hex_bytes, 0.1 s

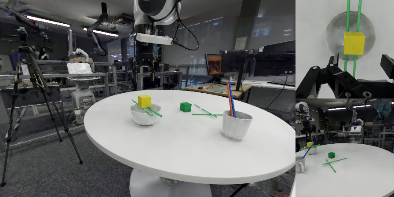R -15 59 531, 0 100 0, -91 0 -42, 74. Camera 271, 0 26 97, 100 -1 0

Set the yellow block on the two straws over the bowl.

done
